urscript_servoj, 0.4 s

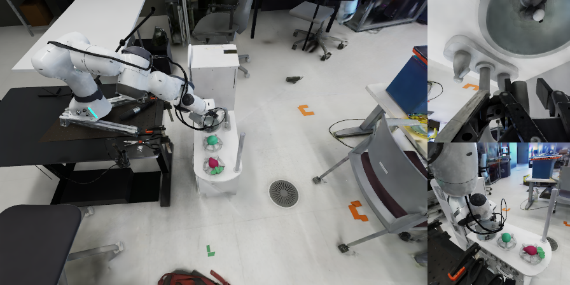R joints -26 84 33 -98 -3 195 -69, 646 151 94, 42 42 -80, -71 70 0, 36. Camera 621 -861 1137, 1 60 -80, 100 -3 -1
servoj([-0.4464, 1.4740, 0.5842, -1.7096, -0.0456, 3.4079, -1.1961])
rq_move(151)

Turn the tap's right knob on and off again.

servoj([-0.4348, 1.4524, 0.5730, -1.7271, -0.0354, 3.4143, -1.1810])
rq_move(152)
